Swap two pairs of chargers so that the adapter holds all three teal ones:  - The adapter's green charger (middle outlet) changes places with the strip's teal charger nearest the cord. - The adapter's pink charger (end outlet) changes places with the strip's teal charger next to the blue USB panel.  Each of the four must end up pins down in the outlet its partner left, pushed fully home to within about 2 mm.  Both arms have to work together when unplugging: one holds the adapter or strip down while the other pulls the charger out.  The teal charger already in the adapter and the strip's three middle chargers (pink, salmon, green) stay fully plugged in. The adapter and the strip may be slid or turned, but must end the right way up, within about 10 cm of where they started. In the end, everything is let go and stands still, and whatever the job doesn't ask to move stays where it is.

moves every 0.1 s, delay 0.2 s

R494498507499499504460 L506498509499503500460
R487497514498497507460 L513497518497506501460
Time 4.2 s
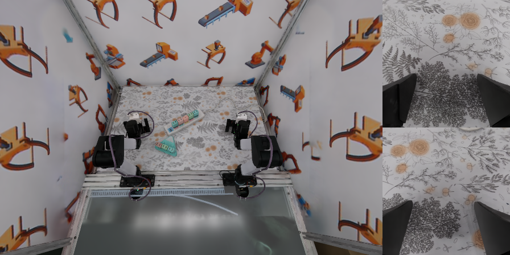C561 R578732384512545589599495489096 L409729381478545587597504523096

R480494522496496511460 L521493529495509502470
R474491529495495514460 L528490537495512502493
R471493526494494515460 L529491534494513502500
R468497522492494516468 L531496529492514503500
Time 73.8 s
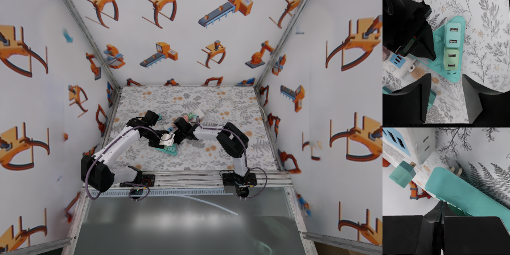C561 R459727348436576512553555435000 L457707337550587502473517405049

R506506498499501497500 L508502492499504495500
R507506498499501497500 L508502491499504495500
R507506498499501497500 L508501492499504495500
R507506498499501497500 L507498493499503495500
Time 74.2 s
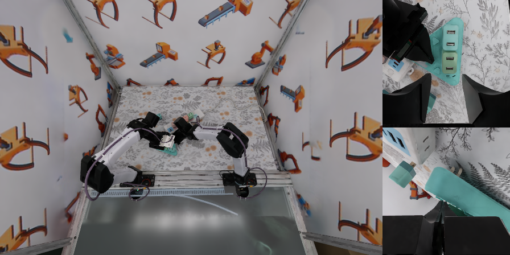C561 R459727348436576512553555435000 L457709336551586501472518406049

R507506498499501497500 L507496495499503495500
R507506498499501497500 L507495495499503495500
R506506498499501497500 L506495494498502495500
R506506498499501497500 L506495493498502495500
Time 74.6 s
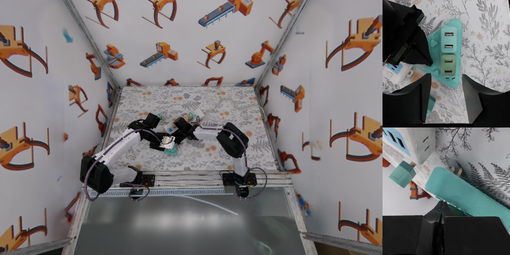C561 R459727348436576512553555435000 L458710336551586501471519406049

R506506498499501497500 L506495493498502495500
R507506498499501497500 L504496494498502496500
R507506498499501497500 L503497495498501497500
R507506498499501497500 L501499496
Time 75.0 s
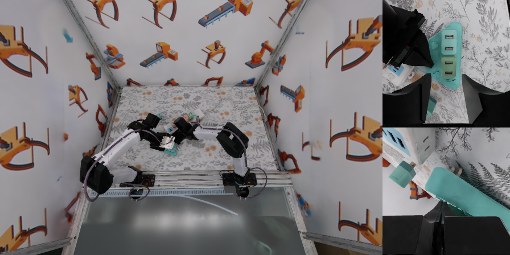C561 R459727348436576512553555435000 L459709335553585501470520407049

R507506498499501497500 L499500497
R507506498499501497500 L498500498
R507506498499501497500 L498500499
R507506498499501497500 L498501499
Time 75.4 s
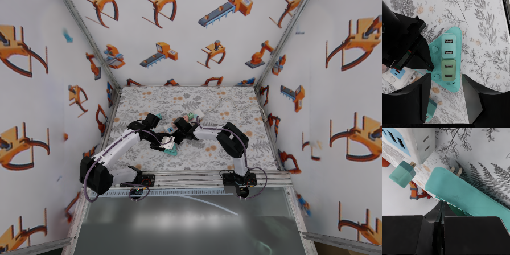C561 R459727348436576512553555435000 L460708335556583500470520407049

R506506498499501497500 L498501499
R506506498499501497500 L498501499
R506506498499501497500
R507506498499501497500
R507506498499501497500
R507506498499501497500
R507506498499501497500 L499506500500500501495
R507506498499501497500 L500512501500501501495
R507506498499501497500 L500517503
R507506498499501497500 L502518507
R507506498499501497500 L504516510
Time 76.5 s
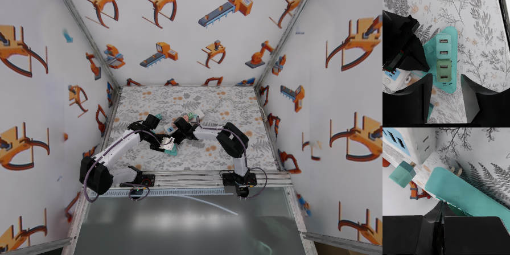C561 R459727348436576512553555435000 L459711333554584497469517406045

R506506498499501497500 L505514513503500499500
R506506498499501497500 L504517512
R506506498499501497500 L502519511
R506506498499501497500 L501522511
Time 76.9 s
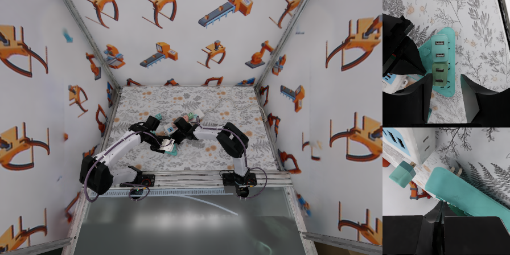C561 R459727348436576512553555435000 L459713333555583497468518407044

R506506498499501497500 L501524511
R506506498499501497500 L502517513
R506505498499501497500 L501512511
R506505498499501497500 L500509510
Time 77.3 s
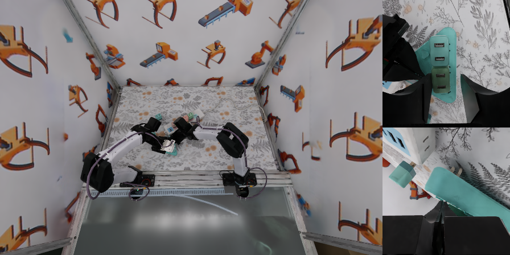C561 R459727348436576512553555435000 L460718333555583496468517407044

R506506498499501497500 L500507509
R506505498499501497500 L500506509
R506505498499501497500 L500506508
R506505498499501497500 L500506509
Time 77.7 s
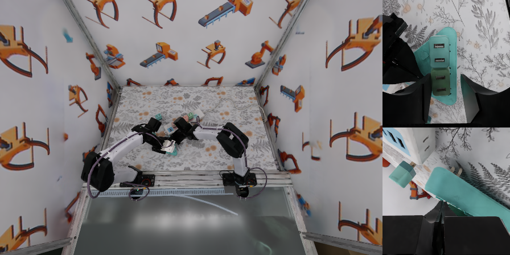C561 R459727348436576512553555435000 L460719334555583496467518407044

R506505498499501497500 L500504508
R506505498499501497500 L499502507
R506505498499501497500 L498500505
R506505498499501497500 L498500504
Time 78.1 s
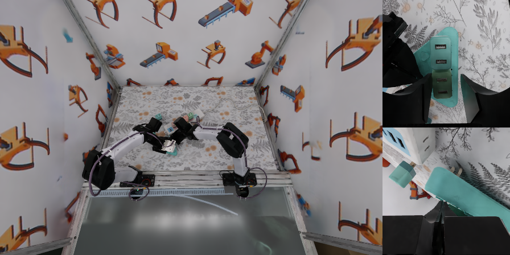C561 R459727348436576512553555435000 L460720334555583496467517407044

R506505498499501497500 L498500502
R506505498499501497500
R506505498499501497500
R506505498499501497500
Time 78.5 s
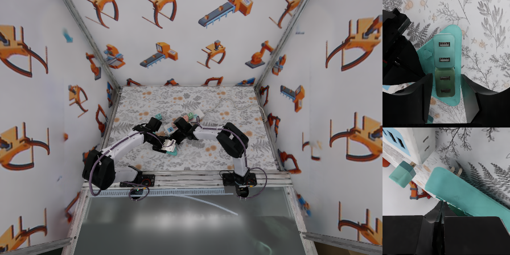C561 R459727348436576512553555435000 L460720336555584498468519407044

R506505498499501497500
R506506498499501497500 L500500500500500500460
R506506498499501497500 L500500500500500500460
R506506498499501497500 L500500499500500500473
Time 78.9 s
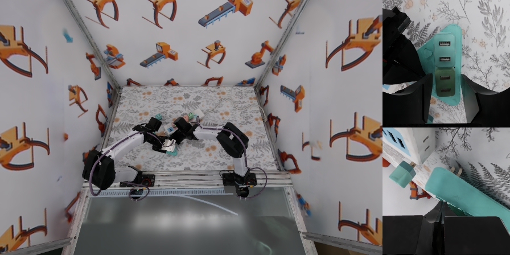C561 R459727348436576512553555435000 L460720336555584498468519407036

R506505498499501497500 L500500498500500500473
R506505498499501497500 L500500498500500500473
R513519495497501492500
R520532491495501488500
R521533491495501487500
R525539489493501485500 L503493499500500498490
R530545486492501482500 L505486499501501496490
R529545486492501482500 L507477499502501495490
R528544485492501482500 L509468499503501494490
R528543486493501483500 L506460497502501494490
R529544486492501482500 L503453496502501495490
R528542487493501483500 L499454494501500496490
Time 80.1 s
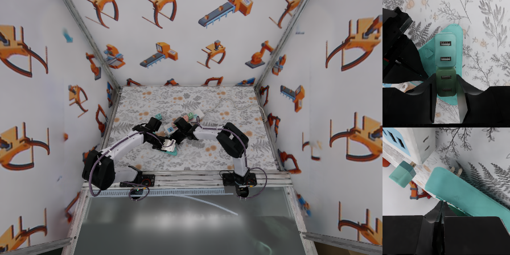C561 R459726348436576513553555435000 L460720336554584499468519407027

R525539487493501484500 L496463493500500498490
R521533489494501487500 L494479489496500500490
R517526491495501489500 L494485490495500501490
R515523493496500491500 L497485494
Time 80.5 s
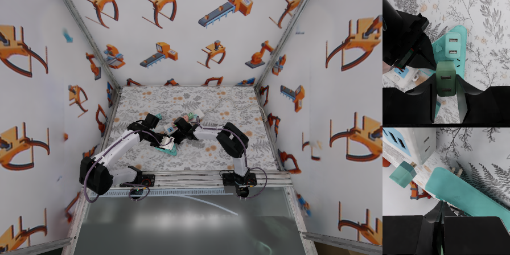C561 R459727348436576513553555435000 L459709336555583502469523408027

R512520494496500492500 L498484496
R511517495497500493500 L499485498
R509514494497500494500 L499486498
R508514495497500495500 L500486499
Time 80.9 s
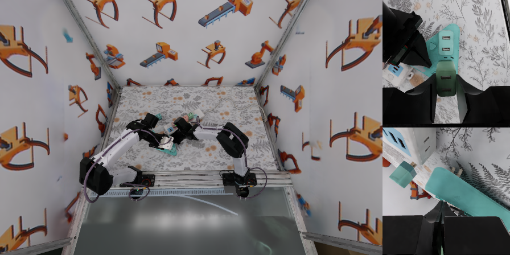C561 R459727348436576513553555435000 L458708334554584499469519407027

R507511496498500495500 L500486500
R505509496498500496500 L500484500
R504506497499500497500 L500483500
R504506498 L501484500
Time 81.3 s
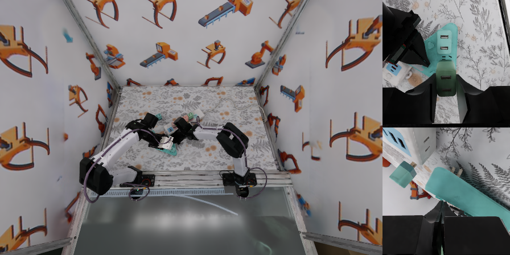C561 R459727348436576513553555435000 L457708334553584498469518406027

R504506498 L501486500
R504506498 L501487500501502498490
R504506498 L501487500501502498490
R504506499 L501487500502502498490
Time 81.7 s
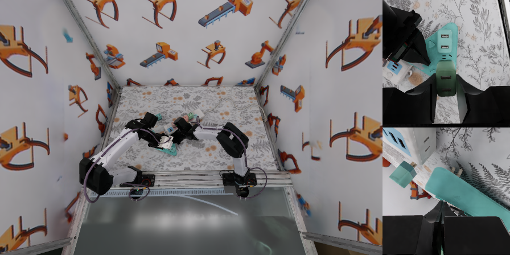C561 R459727348436576513553555435000 L457707334553585498470517406027

R504506499 L502490500
R504506499 L501495498
R504506499 L501497498
R504506499 L502497499
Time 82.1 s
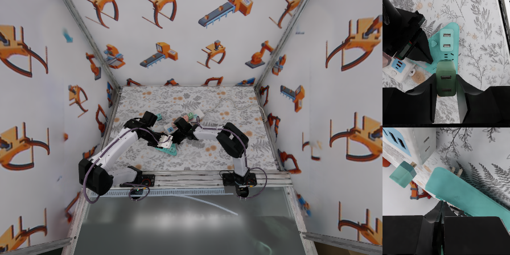C561 R459727348436576513553555435000 L457704334554584499469519407027

R504506499 L502498500
R504506499 L503498500
R504506499 L502499500
R504506499
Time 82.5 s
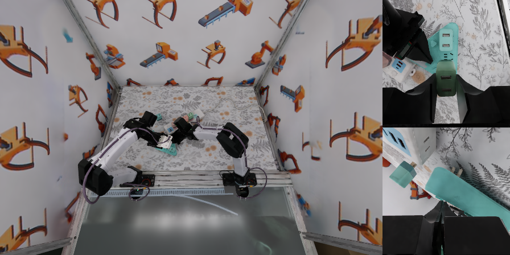C561 R459727348436576513553555435000 L457704334554584499468519407027

R504506499
R504506499
R504506499
R504506499 L502493507500498500490
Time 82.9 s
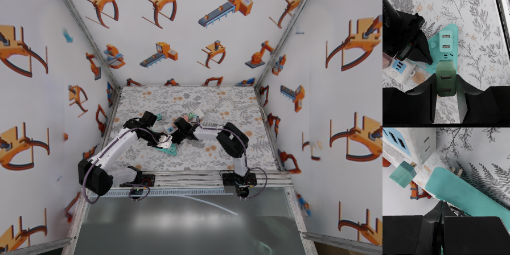C561 R459727348436576513553555435000 L457704334555584499468519407027

R504506499 L503485514500497500490
R504506499 L505476528500494500490
R504506498 L505475537497491501490
R504506499 L503481540495490501490
R504506499 L501485537494489502490
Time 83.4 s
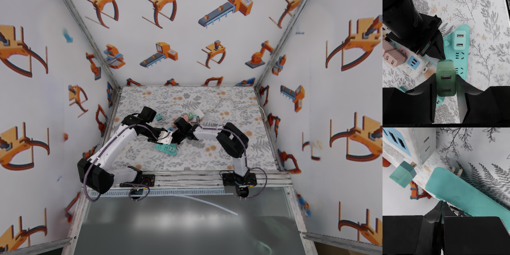C561 R459727348436576513553555435000 L459696340557582504471525408027

R504506499 L500489534494489502490
R504506499 L500491534494489502490
R504506498 L498493537494489502490
R504506499 L497494538494489502490
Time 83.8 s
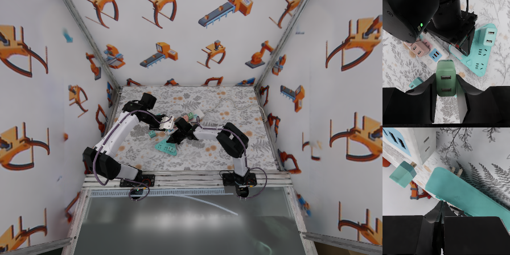C561 R459727348436576513553555435000 L461687354557581510479526406027

R504506499 L496496540494489502490
R504506499 L495498540494489502490
R504506499 L494500540494488502490
R504506499 L493504541494488502490
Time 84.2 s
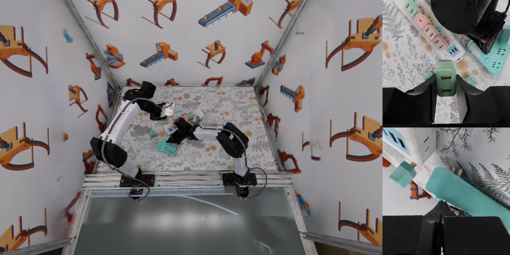C561 R459727348436576513553555435000 L461680368557581515488526404027

R504506499 L492506541494487501490
R504506498 L491508541494487502490
R504506498 L496514542493486502490
R504506499 L501519543493485502490
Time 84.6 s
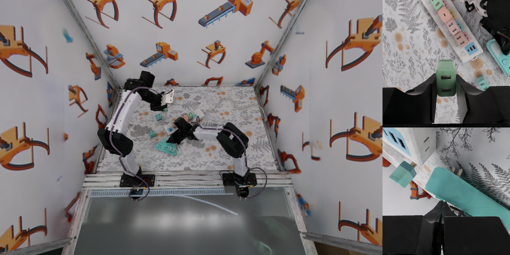C561 R459727348436576513553555435000 L460676381557580521499527404027

R504506499 L502522534493487502490
R504506499 L511527528492486503490
R504506499 L520529525493485503490
R504506499 L524529525494485503490
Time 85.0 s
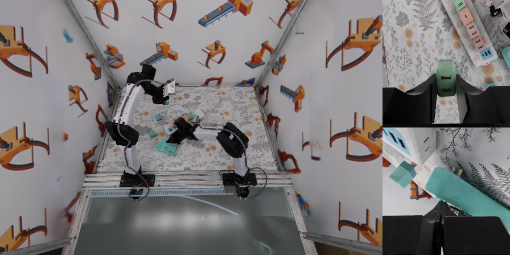C561 R459727348436576513553555435000 L461677393556579525509524403027

R504506499 L534531524496486502490
R504506499 L539530526498485502490
R504506499 L541529528499485501490
R504506499 L544529528500484500490
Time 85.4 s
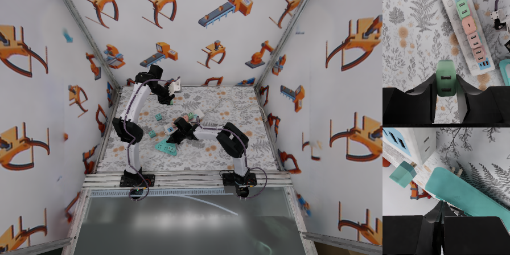C561 R459727348436576513553555435000 L468682396554581524519516403027

R504506499 L544529528500484499490
R504506499 L545528526501483499490
R504506499 L546527525501483498490
R504506499 L547527522502483498490
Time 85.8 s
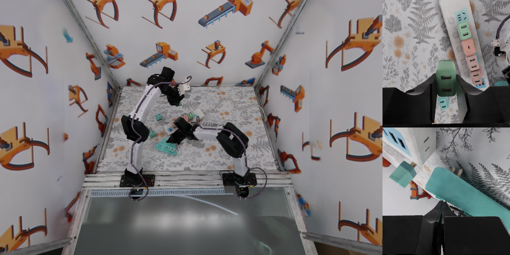C561 R459727348436576513553555435000 L481688399552581527529512405027

R504506499 L548527521502484497490
R504506499 L548528520502484497490
R504506499 L548529519502484496490
R504506499 L543529518502485497490
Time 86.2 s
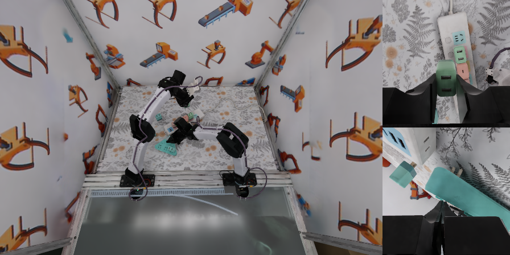C561 R459727348436576513553555435000 L493692400552580530538509408027

R504506498 L536533516500486498490
R504506498 L529535516500488500490
R504506498 L523534516500489501490
R504506499 L516533514500491502490
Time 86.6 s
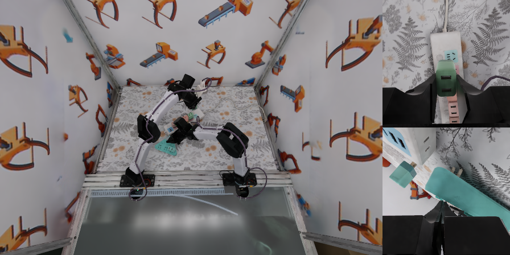C561 R459727348436576513553555435000 L506698400552580532547504412027

R504506499 L511531513501493503490
R504506499 L508529512501494504490
R504506499 L507529512502495504490
R504506499 L507531511501496504490
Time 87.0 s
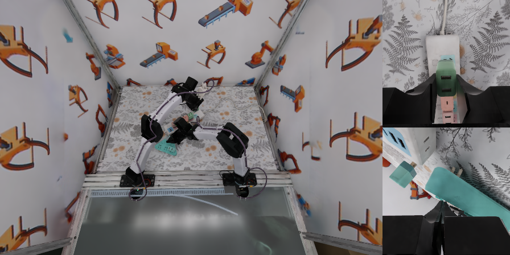C561 R459727348436576513553555435000 L508704400550581531551501414027

R504506499 L506530509501496504490
R504506499 L505531509500496505490
R504506499 L504533508500496505490
R504506498 L504533508500496505490
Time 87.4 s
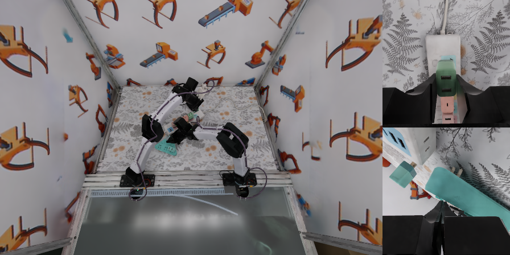C561 R459727348436576513553555435000 L508705401549582531552501415027

R504506499 L504528507501497505490
R504506499 L504527507501497505490
R504506499 L504527507501497505490
R504506499 L504527507501497505490
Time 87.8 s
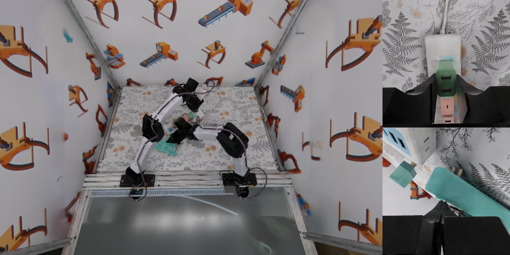C561 R459727348436576513553555435000 L508707401548582530552501415027

R504506499 L504527507501497505490
R504506499 L504522507501497503490
R504506499 L503513505501497502490
R504506499 L502504505
R504506499 L501499504
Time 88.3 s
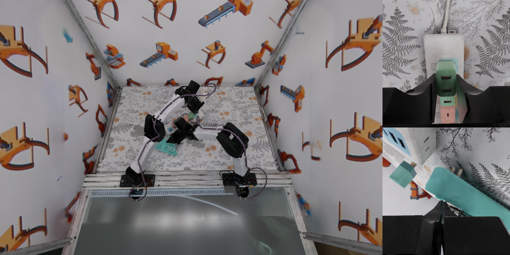C561 R459727348436576513553555435000 L509713402544585530553502415027

R504506498 L501499502
R504506499 L501498501
R504506499 L501496501
R504506499 L501496500
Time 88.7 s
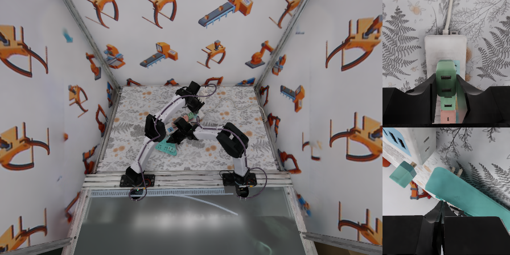C561 R459727348436576513553555435000 L509715402543585531555503416027

R504506498 L501496500
R504506499 L500497500
R504506499 L500498500
R504506499
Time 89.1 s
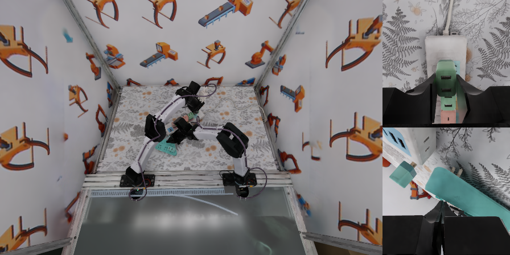C561 R459727348436576513553555435000 L509714403543584532555503417027

R504506499
R504506499
R504506499 L498502498
R504506499 L497504497
R504506499 L497504497
R504506499 L496500496
R504506499 L496496496500501500490
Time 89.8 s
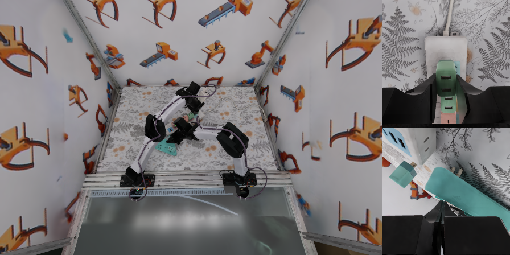C561 R459727348436576513553555435000 L509716403543585531555503417027

R504506499 L494497495499501501490
R504506499 L494499494498501502490
R504506499 L494499494498501502490
R504506499 L494499494
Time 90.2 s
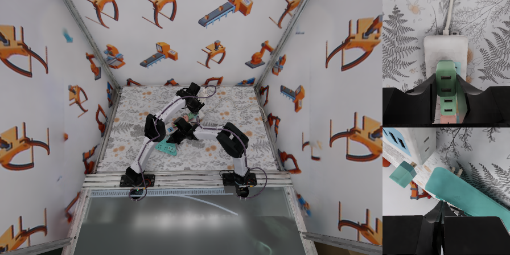C561 R459727348436576513553555435000 L509717403543585531555503417027

R504506498 L494499494
R504506498 L494499494
R504506499 L494499494
R504506499 L494499494
R504506499 L494499494
R504506499 L494499494
R504506499 L495499494
R504506498 L495499494
R504506498 L495499495
R504506499 L496499496
R504506499 L497499497
R504506499 L499498500
R504506499 L500497501
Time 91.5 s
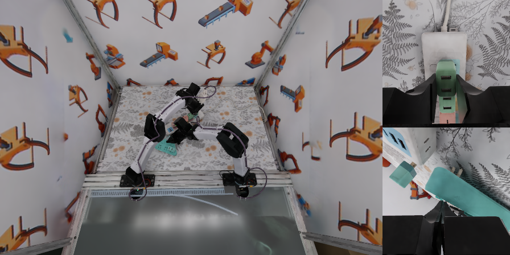C561 R459727348436576513553555435000 L508718401542586530554503416027

R504506499 L501496501
R504506499 L501496501
R504506499 L501496501
R504506499 L501496501
R504506499 L501496501
R504506499 L501496501
R504506498 L501496501
R504506499 L500494500502500499490
R504506499 L499492500503500499490
R504506499 L498492499
R504506499 L499492501503500499490
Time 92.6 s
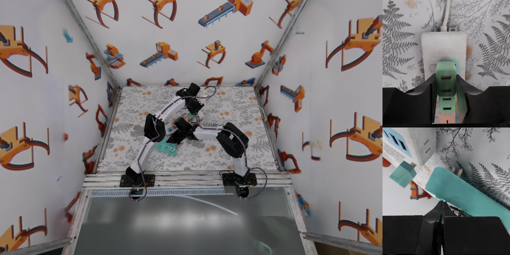C561 R459727348436576513553555435000 L508718401542586529554502416027

R504506499 L500497503502499500490
R504506499 L500501504
R504506498 L500504504501499501490
R504506498 L499506504
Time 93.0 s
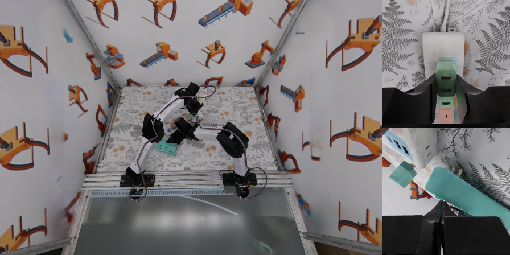C561 R459727348436576513553555435000 L507715400542586530554503416027

R504506499 L499506504
R504506499 L500506504
R504506499 L500506503
R504506499 L500506503
R504506499 L500506504
R504506499 L500506504
R504506499 L500506503
R504506499 L500506503
R504506499 L500506503
R504506499 L500504503
R504506499 L500503503
R504506498 L501503502
